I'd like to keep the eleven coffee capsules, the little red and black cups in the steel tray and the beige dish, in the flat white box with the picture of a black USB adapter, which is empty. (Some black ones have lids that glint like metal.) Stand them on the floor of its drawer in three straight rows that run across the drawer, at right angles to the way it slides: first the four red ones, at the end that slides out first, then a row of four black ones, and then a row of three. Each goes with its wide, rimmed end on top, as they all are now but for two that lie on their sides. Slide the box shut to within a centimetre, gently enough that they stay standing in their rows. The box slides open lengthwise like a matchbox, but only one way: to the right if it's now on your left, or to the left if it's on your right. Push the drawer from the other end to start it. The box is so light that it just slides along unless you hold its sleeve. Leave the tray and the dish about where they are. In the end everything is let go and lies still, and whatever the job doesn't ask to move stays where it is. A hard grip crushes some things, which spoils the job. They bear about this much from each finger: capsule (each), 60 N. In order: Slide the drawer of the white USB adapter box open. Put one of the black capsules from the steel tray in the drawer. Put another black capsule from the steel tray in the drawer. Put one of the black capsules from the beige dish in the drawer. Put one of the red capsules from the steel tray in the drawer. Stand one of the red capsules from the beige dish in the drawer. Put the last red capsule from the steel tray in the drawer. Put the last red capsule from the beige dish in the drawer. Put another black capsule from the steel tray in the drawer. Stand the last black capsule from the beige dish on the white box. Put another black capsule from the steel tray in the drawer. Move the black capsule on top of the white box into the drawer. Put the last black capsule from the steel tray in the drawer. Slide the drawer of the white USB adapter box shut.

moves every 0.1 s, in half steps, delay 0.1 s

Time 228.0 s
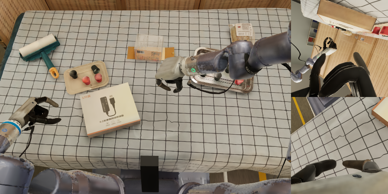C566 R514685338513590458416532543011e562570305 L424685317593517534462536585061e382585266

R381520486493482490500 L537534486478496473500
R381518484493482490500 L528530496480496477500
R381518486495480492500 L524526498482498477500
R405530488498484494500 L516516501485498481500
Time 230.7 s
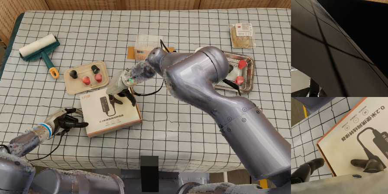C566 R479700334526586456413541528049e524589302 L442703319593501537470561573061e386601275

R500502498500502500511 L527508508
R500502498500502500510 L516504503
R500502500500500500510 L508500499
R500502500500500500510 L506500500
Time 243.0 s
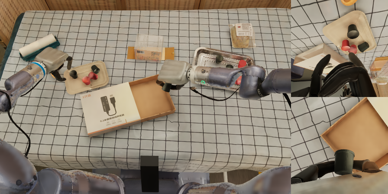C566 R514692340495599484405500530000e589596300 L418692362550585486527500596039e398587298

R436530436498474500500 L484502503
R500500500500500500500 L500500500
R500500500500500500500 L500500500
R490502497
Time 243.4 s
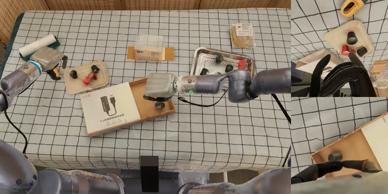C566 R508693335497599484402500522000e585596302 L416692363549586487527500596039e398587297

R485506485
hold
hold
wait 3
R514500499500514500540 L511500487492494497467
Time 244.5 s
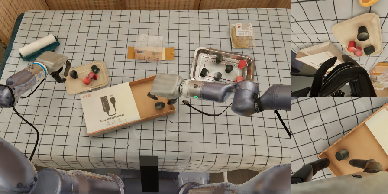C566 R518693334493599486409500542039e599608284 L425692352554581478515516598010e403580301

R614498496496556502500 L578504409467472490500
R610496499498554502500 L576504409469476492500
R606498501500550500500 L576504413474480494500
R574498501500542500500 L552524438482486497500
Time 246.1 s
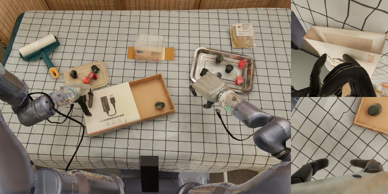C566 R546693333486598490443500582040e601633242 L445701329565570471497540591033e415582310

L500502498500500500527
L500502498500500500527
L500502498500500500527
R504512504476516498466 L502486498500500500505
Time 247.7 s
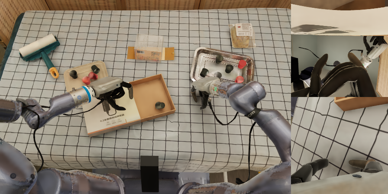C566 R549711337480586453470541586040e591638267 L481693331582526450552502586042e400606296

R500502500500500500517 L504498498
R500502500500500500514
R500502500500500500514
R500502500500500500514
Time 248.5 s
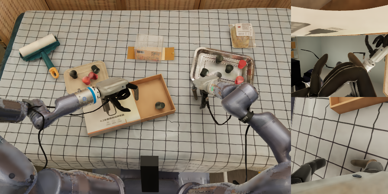C566 R549707337481589458485539591045e588639269 L487693331581527448554499584042e403609297

R521450575516542467500e454472597 L617500514
R533484604516540463500 L615508514
R536498612514542467500 L579532509
R536494616512536467500 L544552503
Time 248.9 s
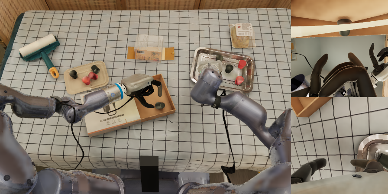C566 R553700354489596474524528593045e576634287 L508694334581527448554499584042e412617300

R528512592508526475500 L514562499
R513532567507516485500 L508556493
R508548532502508494500 L502546496
R501550512e452490507 L504534496
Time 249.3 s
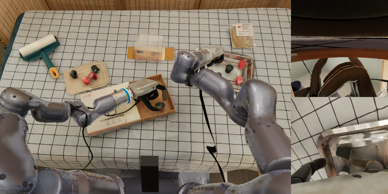C566 R558704371500598481543518588045e556626299 L511706335582526448553500585042e420625300

R500542502e466492504 L504516498500502500460
R500528502 L504504496500502500460
R500516500500498500460 L502500498500500500483
R498506500500498500460 L500500498500500500483
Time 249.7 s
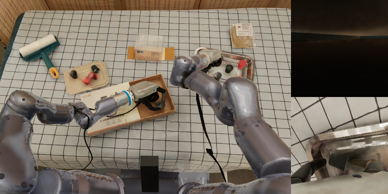C566 R558711372500598480544518588037e548625300 L512709334581526448554500584022e423627300

R500500502500500500477 L502500500500500500483
R500500500500500500477
R500502500500500500477
L500484500
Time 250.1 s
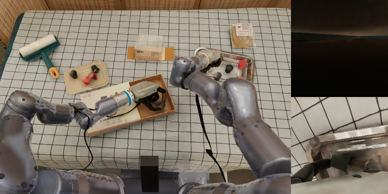C566 R558711372500598480543518588029e548625299 L512709334581526448554500584022e423627300

L500468500
R498484500 L490432503
R498466500e537472520 L484404503
R504426496e562448532 L436426502506504506490
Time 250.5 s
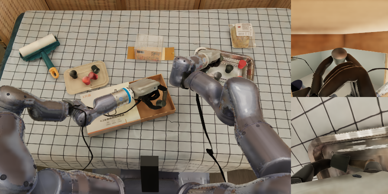C566 R557710372499598480543518588029e551624300 L512699333581527447555499583022e417621300

R505398488 L391460495513512513490
R494430476502480498490 L367490493522522523490
R486474465500462500490 L371492491528528524490
R483504455498446498490 L369496489532532528490
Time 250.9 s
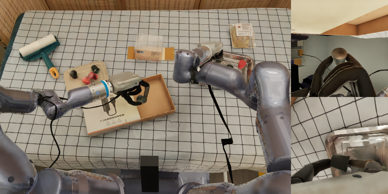C566 R555695368501598481534518592029e566615304 L491691332571540442564497577022e404605300

R485506461502436498490e589464484 L371496489530532530490
R483512459500426500490e591452480 L377496490530532530490
R487512459500418498490 L385494490528530526490
R483512461502416498490 L417494491524526522490
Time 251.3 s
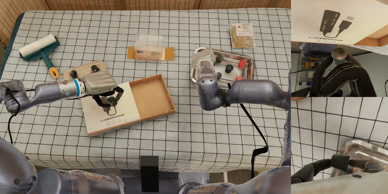C566 R550697358511598485478517596029e587612295 L462690330544568441582497557022e399591298

R479512459500412498490 L445498494519522519490
R472506466503412510490e583528392 L480496497511512509490
R476506468501416512490e550454465 L494498498
R482506473498420506490
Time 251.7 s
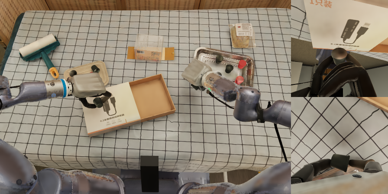C566 R545700350519598495424518563029e602613282 L456689329532576443587500549022e398586297

R490506477500420502490
R491504483502422500490
R495504484502428498490
R495502490500438500490e442486558
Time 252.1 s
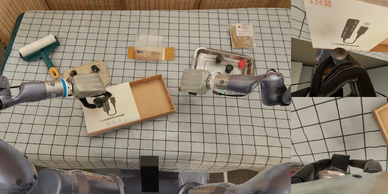C566 R543701346518598505404517520029e600603289 L456689329532576443587500549022e398586297

R495502492500446500490e435500554
R496498498498472500490
R498500496498492500490
hold
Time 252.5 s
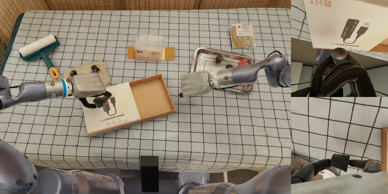C566 R543702345516598510402517491029e591603297 L456689329532576443587500549022e398586297

hold
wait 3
R502512502 L500508502525500514490
R500524502 L500514502550500529490
R500536500 L499532492525494514490
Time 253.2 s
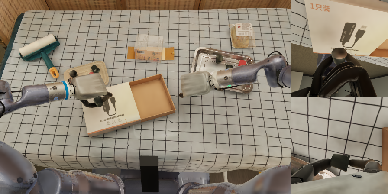C566 R543703345516598510402517491029e590604297 L456690330524587456588499547022e396587294

R500542500 L497552492500492502490
R500536498e474526508 L500546498
R498526496e476516508 L504532498
R498512500500500500524 L502516498500500498523
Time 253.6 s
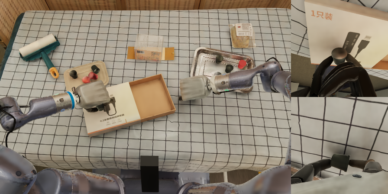C566 R543710345516598510402517491029e586611298 L455699329521590462587501549022e392595289

R500504500502500500524 L504504498500500498523
R500500500502500500518 L502500500500500500514
R502500502500500500505 L502500500500500500505
R502498504
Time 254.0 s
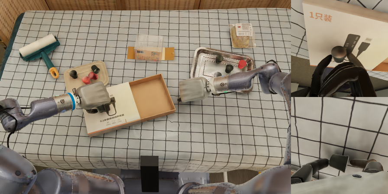C566 R543712345516598511402517491039e585612298 L455700329521590462587500549032e392596289

hold
hold
R502484502 L500486500
R502468502 L500472500
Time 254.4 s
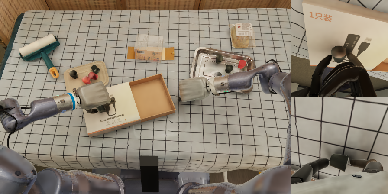C566 R543711345516598510402517490039e585611298 L456699329522590462587500549032e392595289

R495444510502506498500 L498450504
R489428517502510500500 L496436506500500500500
R485442521508530499500 L495450510475500486510
R487468519512550497500 L493474511450502471510
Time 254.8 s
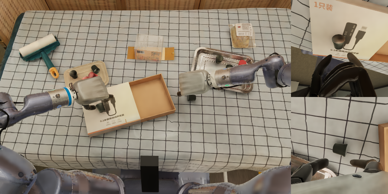C566 R540699348518598512402518501039e592602296 L456689329529584454585499552036e394588292

R489484511510568497500 L493486513448508469506
R487490513512572499500e567616391 L502492502446510468500
R496492504506550502500 L504500496471510484500
R498490506508560501500 L505502492496508496500
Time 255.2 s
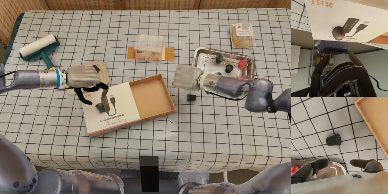C566 R537696349524597511411517542039e598615280 L454687331541557429587500550038e403591302

R497492516516580497500 L504500496
R493486515512582505500e300726351
R507488512506548506500e352624408
R506502498497524508500e431542460
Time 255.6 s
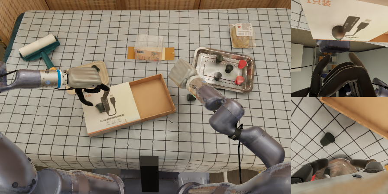C566 R536694352529595510433513573039e585644261 L455687331540557428587500549038e404592303

R504504500498508502500
hold
Re506498502
Re510496503
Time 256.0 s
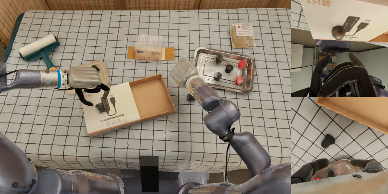C566 R536694352528596507438512578039e576649257 L455687331540557429587500549038e404593303

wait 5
R498500500500498502500e508496503
R490500501500494504500e522490507
R480502501500488506500e537482514
R472504498501482510500e551470521
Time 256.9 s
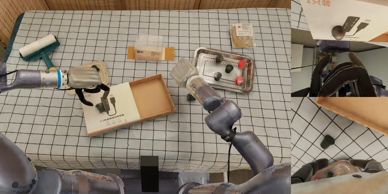C566 R535695352526596507436511576039e579647258 L455687331540557429587500549038e404593303

R475508492499480512500e566458526
R483512485497478514500e572446529
R495514478493480515500e574432533
R512514473487484515500e573420537
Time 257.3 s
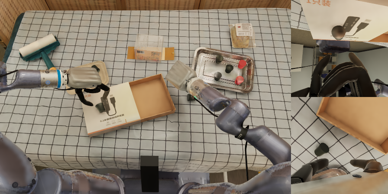C566 R531697350514599508426505567039e592638263 L455687331540557429587500549039e404593303

R530508474485486513500e569408538
R551500479483494515500e562400534
R567486486483500515500e552394531
R580472495485504511500e542392525
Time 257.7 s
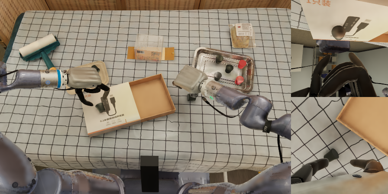C566 R538698345501600496422503562039e605620270 L455687331540557429587500549039e404593303

R585460506489508509500e529396518
R581450513493512511500e521402513
R573444517493514513500e513412507
R561446518497512510500e506428504
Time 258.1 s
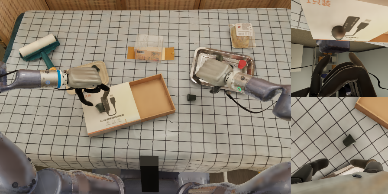C566 R554689346492599488426502567039e611600273 L455687331540557429587500549039e404593303

R547454517500508504500e504446502
R527470508498506504500e502466500
R510488505e500486500
R502498500
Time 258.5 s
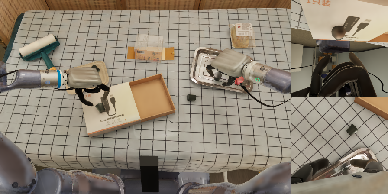C566 R562682348487598487430500571039e612590273 L455687331540557429587500549039e404593303

hold
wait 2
R494502498501520486500 L498516498
R478512495502530476500 L498532496500504500500
R483502491497530484500 L500524494
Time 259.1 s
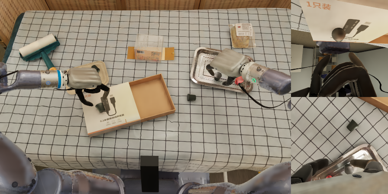C566 R559683348495599490436505577039e611601269 L454690331540558429588500548039e404596302

R484508495500546472500 L502534494
R468524494503560456500 L500552498
R456526497507574449500e351448756 L502550494
R458516495508554465500e377368763 L504522494
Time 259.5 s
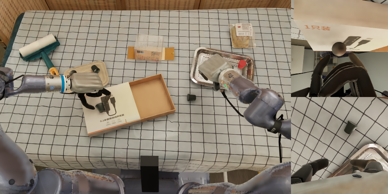C566 R551690344507598481462520590039e598623273 L454699331539558428588500548039e406604302

R469508512520556443500e296412740 L502516496
R482506533530556440500e258476664 L500512498500500500460
R461518523525544448500e263522584 L500506496498500500460
R468544500508518473500 L500500498500500500481
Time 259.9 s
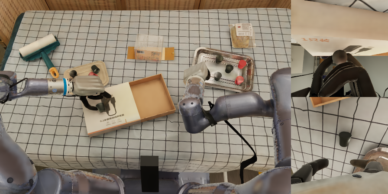C566 R544695345527595483496519598039e573617300 L454701330539557428588500548023e407608302

R489564493499506492500 L500500498500500500481
R500560498 L498500500500500500481
R496554498e468504498
R500542498e468492506 L500486498
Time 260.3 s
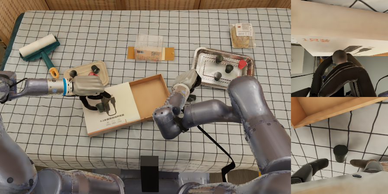C566 R542707344533593483503517598039e556624300 L454701331539558428588500548023e407607302

R502530500 L502470498
R500516500500498500460 L511442513504500504490
R498506500500500500460 L524420522506498504490
R500500500500500500482e481478511 L555446544527498514490
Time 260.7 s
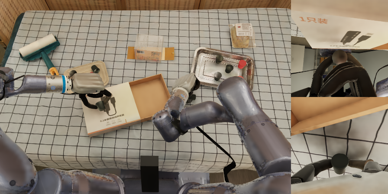C566 R542712344534593483503517598023e552623301 L456692330539558428588500548023e405598303

R500500500500500500482e477472516 L578488559546500525490
R502500500500498498482 L586502558550496529490
L551502537531494520490
L536506528521490515490
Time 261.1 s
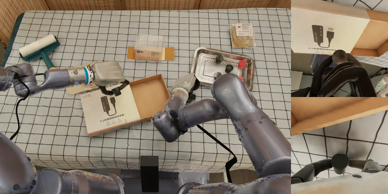C566 R542712344534593483503517599023e550621302 L471688341527583451588499547023e404589302

Re485480509 L534508526529498518490
R502484500e487468515 L559494510520498505490
R502484500 L551498515520496507490
R502490504 L527508508513492511490e554482555
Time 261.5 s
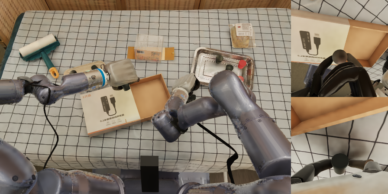C566 R541711344534593483502517598023e549618303 L480688347516595472589498545023e401599299

R502482502 L544516527534490524490e614488591
R500436500 L565510550560494534490
R500400500 L583510539562496532490
R499418490497494514490 L556510526552496529490
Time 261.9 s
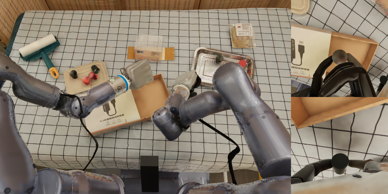C566 R541702344534593483502518598023e552612306 L491690354497600505588500547023e421603311

R497448478492488527490 L537506514544496523490
R500472474485478543490 L516502507525498512490
R497484480484472557490 L508502497
R507490480480468563490 L498498504
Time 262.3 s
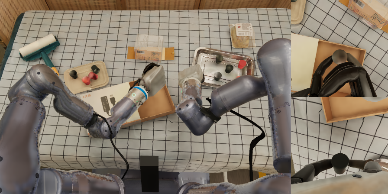C566 R540692340507597478481523595023e575598304 L497691357483594529587500549023e437616311

R503494478477464570490
R507498478475464572490
R503496480473462578490e606544377
R503492484474460584490e551560424
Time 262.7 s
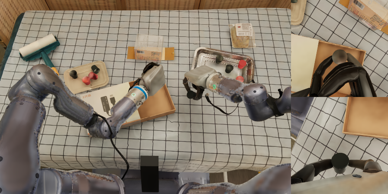C566 R539693337475589461451523584023e602595288 L497691357483594530587500549023e437616311

R501484484474460590490e501586478
R501484480476460586490e457606517
R503480478477462582490e401642549
R503478478484470559490e411612544
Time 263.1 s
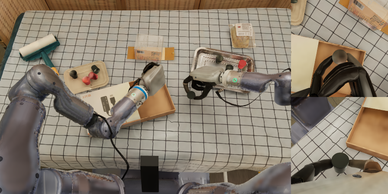C566 R540693337454571447433511574024e603605284 L497691357483594530587500549023e437616311

R498476474491478539490e432574531
R495482478495488520490e463536514
R491492491498496506490
R496496498
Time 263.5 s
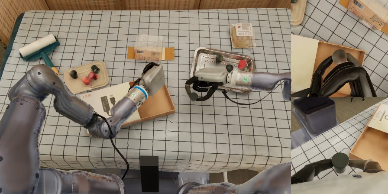C566 R540691335447558439424499565024e594617289 L497691357483594530587500549023e437616311

hold
hold
hold
hold
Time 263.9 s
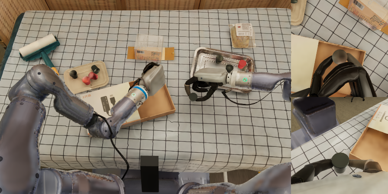C566 R540691334447558439424499565024e594617289 L497691357483594530587500549023e437616311

hold
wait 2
L500512500
L500524498
L500546494
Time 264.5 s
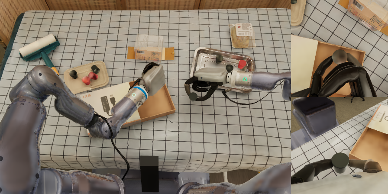C566 R540690334447558438424499565024e594617289 L497692357483594531587500549023e437618310

L502560496
L502558494
L502548494
L500536496
